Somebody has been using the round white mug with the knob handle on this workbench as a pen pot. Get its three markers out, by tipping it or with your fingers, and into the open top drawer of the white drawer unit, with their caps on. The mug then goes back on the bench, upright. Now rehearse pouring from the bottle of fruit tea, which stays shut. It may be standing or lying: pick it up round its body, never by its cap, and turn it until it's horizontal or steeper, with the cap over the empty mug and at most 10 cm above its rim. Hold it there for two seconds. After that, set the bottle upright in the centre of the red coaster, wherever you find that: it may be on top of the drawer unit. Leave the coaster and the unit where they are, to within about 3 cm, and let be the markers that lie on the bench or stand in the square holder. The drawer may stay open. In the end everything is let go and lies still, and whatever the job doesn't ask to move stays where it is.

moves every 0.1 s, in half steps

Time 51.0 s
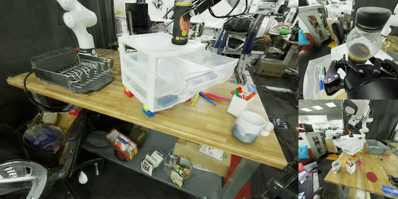C534 R525516411418556491488499599081e602446303

R502500500500500500460
R500500498500500500460
R500500498500500500460
R500500498500500500460
R500500498500500500460
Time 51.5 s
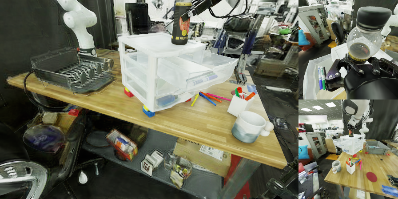C534 R525516411418556491488499599067e602446303

R500500498500500500460
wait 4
R500480498
R500460498
R500432498
R501408496
R505410493
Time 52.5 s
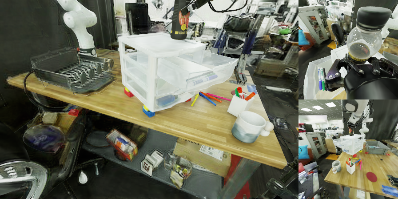C534 R524509412417555491488497599067e603445302

R509420490
R510448488493500497490
R510472486491500497490
R508488487491500495490
R508494488493500495490
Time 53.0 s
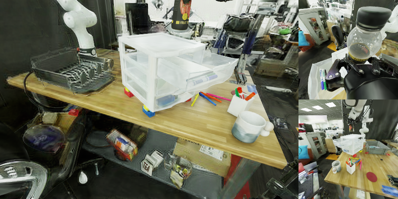C534 R524502412417555492488496599068e606443301

R508494488493500495490
R506492489493500495490
R507492491493500497490
R503492493
R502494498
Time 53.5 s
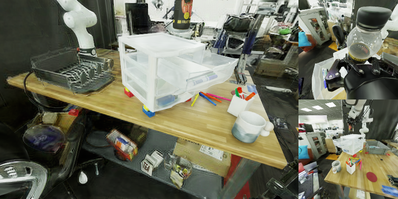C534 R525501411418556490488499599068e606443301

hold
hold
hold
hold
R513506484
R525510465
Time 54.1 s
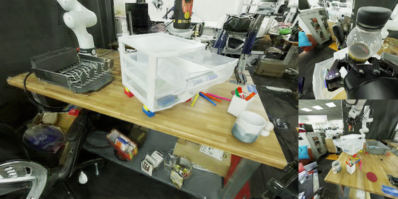C534 R526501410418557490488500599068e607443300

R539510443502502502490
R551508427
R557504415503504506490
R559502405504504510490
R560502401502506510490
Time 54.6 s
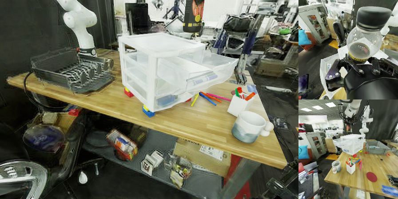C534 R534503401420560493491499600068e618436292

R558502395499506508490
R555502391491510506490
R553498390484514503490
R549496392478518500490
R547496395473522498490
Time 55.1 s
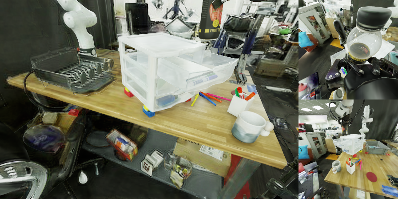C534 R545506386422563494499509600068e645431286

R550500400471524495490
R553506406468526491490
R554514410466528489490
R553520414465528488490
R553526416465528486490
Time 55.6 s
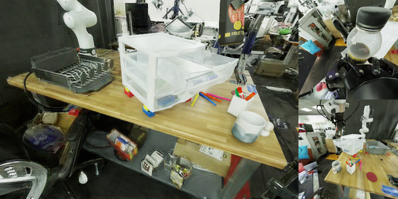C534 R554508371426567491517531594068e661432277

R553530416463526486490
R553534416463524486490
R553538416461522486490
R553542418461522484490
R552544420459520485490
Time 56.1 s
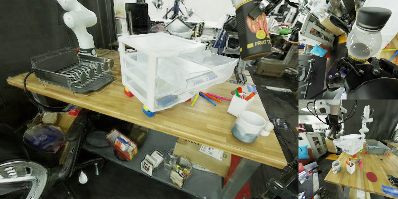C534 R564516358432571484534551579068e667434270

R550548425459520483490
R549552429459518483490
R548556433459518483490
R544560436457516483490
R543566440456516481490
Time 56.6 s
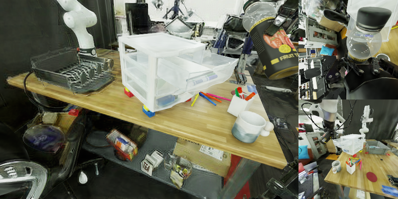C534 R572525345437572470548566557068e667434267

R541570444456514479490
R543576452454514477490
R541580457454512477490
R542584461454512477490
R538584463454512477490
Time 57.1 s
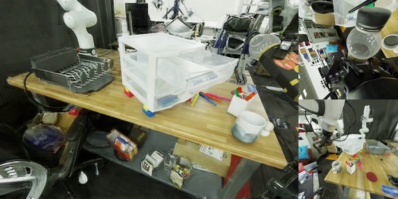C534 R580538335444569454562571532068e660432271

R536584463452512478490
R533584466452514480490
R530582471452516480490
R526584475454516479490
R525582478456514479490
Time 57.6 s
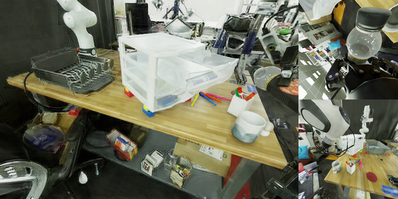C534 R588553327449561440574567506068e646431283

R521578482460512480490
R515562491469510485490
R512554496478508489490
R508544499483506495490
R506538497488506498490
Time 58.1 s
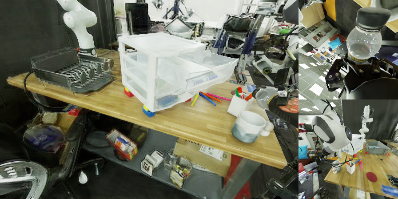C534 R592564323453556432582557490068e631433294

R506532497490506502490
R504526499492504503490
R502520500495504507490
R500518502497502509490
R500518502499502508490
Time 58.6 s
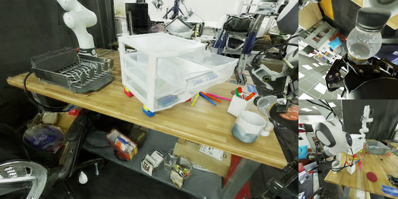C534 R594568321454554430584553486068e626435298

R502518500499502508490
R500518500500502510490
R498514502500502510490
R496510503502502510490
R495506505502502510490
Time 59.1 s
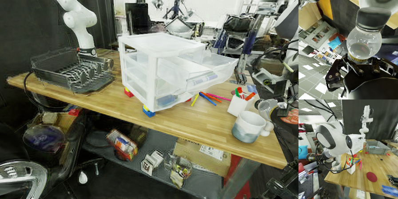C534 R595571320454554429584552485068e623436299

R493502505502502512490
R491502506502502512490
R491502506502502512490
R495502505502502510490
R496502503
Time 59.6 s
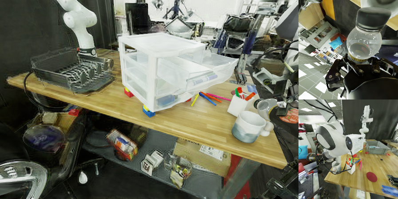C534 R595571321451552430582556484068e623437300

hold
hold
hold
hold
hold
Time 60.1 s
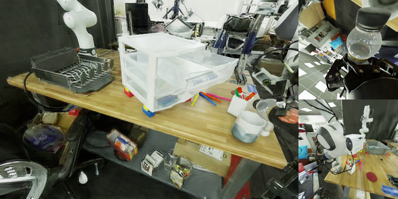C534 R594571321451552430581557485068e623437301

hold
hold
hold
hold
hold
hold
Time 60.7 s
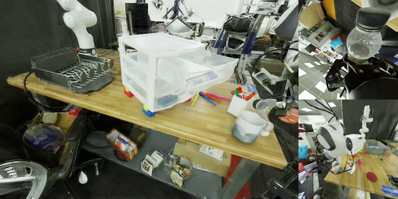C534 R594571321451552430581557485068e623437301

hold
hold
hold
hold
hold
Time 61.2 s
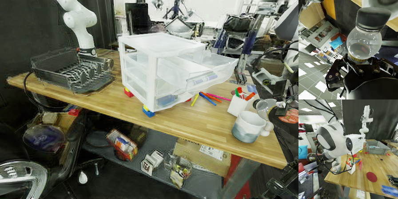C534 R594571321451552430581557485068e623437301

hold
hold
hold
hold
hold
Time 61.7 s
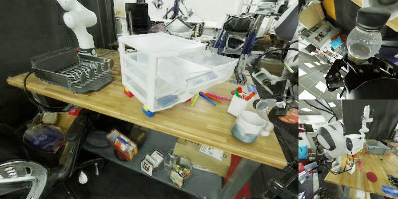C534 R594571321451552430581557485068e623437301

hold
hold
hold
hold
hold
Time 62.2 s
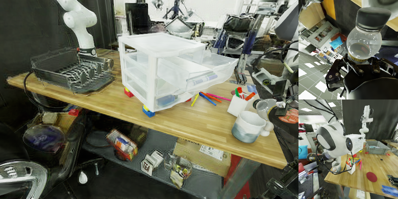C534 R594571321451552430581556485068e623437301

hold
hold
R504480512502498500490
R508462521504498501490
R516448546511496504490
R519438566513494508490
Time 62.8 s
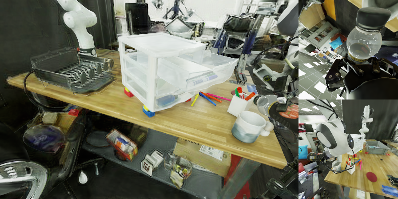C534 R595568324451553431581557487068e625436299

R516448558513496506490
R521454565518492509490
R524462571522490512490
R521472553518490511490
R524474561525486514490
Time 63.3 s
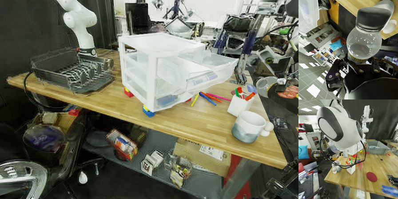C534 R598560337449558437578562495068e630434297

R528476568531484517490
R521482553525486514490
R523482563529486515490
R526482571534484519490
R532482584540482522490
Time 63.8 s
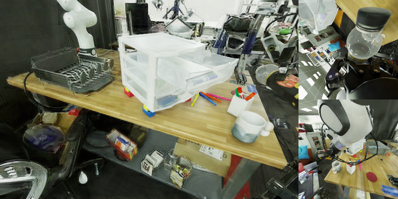C534 R602556348447563443572569509068e632434297

R536482595544482521490
R537484599546482521490
R535486600546482521490
R533488600546482521490
R531490602546482521490
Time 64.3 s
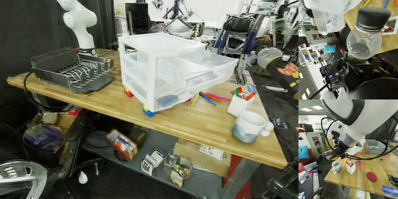C534 R609551364442569456561572533068e634434298

R532492604544484521490
R532496606544484519490
R534500606543484517490
R534504608545484515490
R534506608545484515490
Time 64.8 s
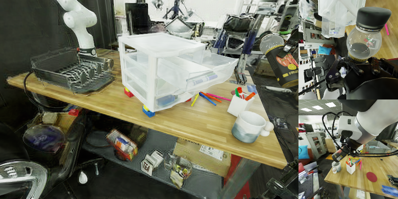C534 R616547381436571471549567555068e634436301

R534508608545482513490
R536514608543482513490
R536520608543482513490
R532528606542482511490
R530536605542482511490
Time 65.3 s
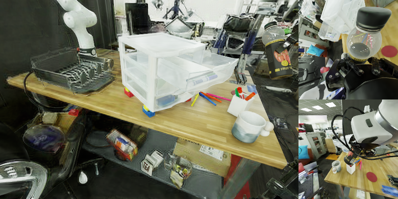C534 R623546398431571486540554574068e632440309

R523546602540482511490
R521556602540482511490
R518566598542482509490
R516576597542482509490
R511584591542482509490
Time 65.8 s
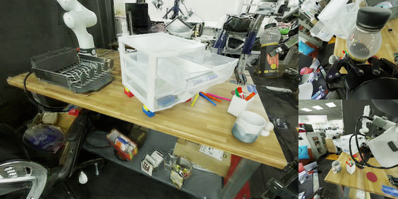C534 R628552413426567498530536588068e631447320

R509590590542482509490
R508596586542482509490
R506598582542482509490
R505602578540482510490
R502600571538484508490
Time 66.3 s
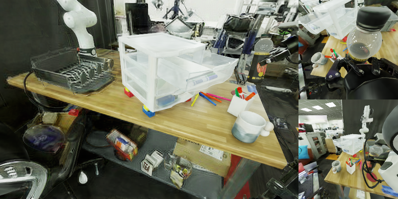C534 R630565425421560508521515597068e633458332

R499582555529488505490
R497576545521490505490
R494566539517490503490
R494560536514492502490
R493556530512492502490
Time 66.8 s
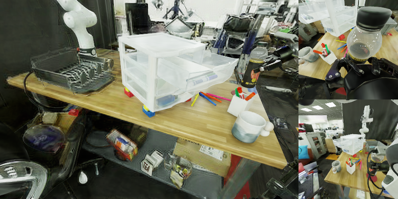C534 R631575431419557511517505598068e635467338

R492550526511494502490
R493546521511494502490
R493544517509494503490
R492544515509496503490
R492544513507496503490
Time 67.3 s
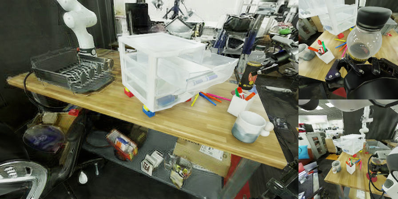C534 R631579433418556512516502599068e635470341

R492542512507496503490
R491536510506496501490
R491530510506496501490
R491526510504496501490
R491524510
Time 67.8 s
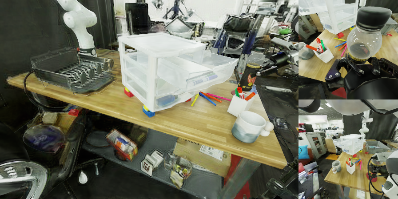C534 R632581434418556512515501599068e636472342

R491524508
R491524508
R493522505
R495516505
R499508504
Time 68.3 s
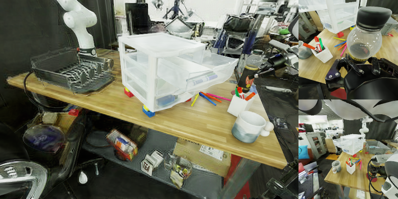C534 R630584434417555511514500599068e636474343

hold
R500496502
R500494500
R500496498
R499496496
R499496496
R499496496
R499496496
R499496496
R499496496
R499510496
R499526496
R497538496
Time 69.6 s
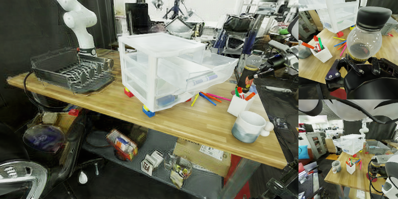C534 R630585435417555511514500599068e636475343

R498550498
R500544500
R502534502
R503522506
R504514510
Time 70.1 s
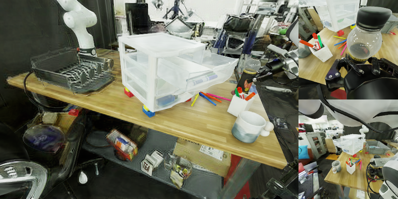C534 R630589433417555511514501599068e636477344

R504512510504500499515
R504512510504500497514
R503512508504500497515
R501512506502500498510
R501512504
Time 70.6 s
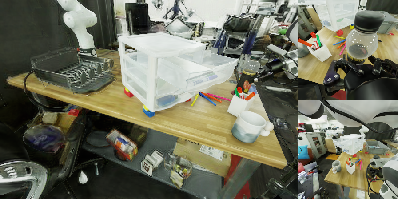C534 R630589434417555512514499599082e636478344

R500510502
R500508500
hold
hold
hold
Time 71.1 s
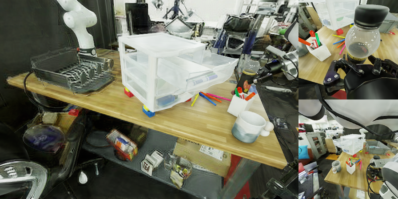C534 R630591435418555512514499599082e637479345

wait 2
R516486497
R534476494
R557452490
R574430484
R571414478
R560404474
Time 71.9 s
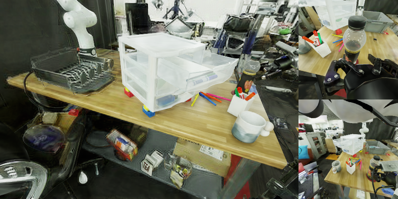C534 R641584435418555515516497599082e640477344

R538416475496496503500
R520432474494496501500
R506458475492496501500
R498476474490496500500
R494486475490498502500
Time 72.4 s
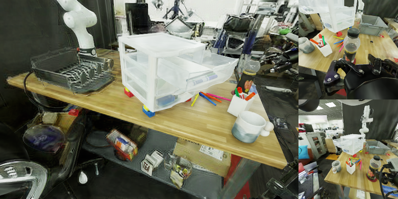C534 R646576435418555515515495599082e642473342

R494488477490498502500
R494488477490498502500
R494488477490498502500
R497488480492500499500
R498488486
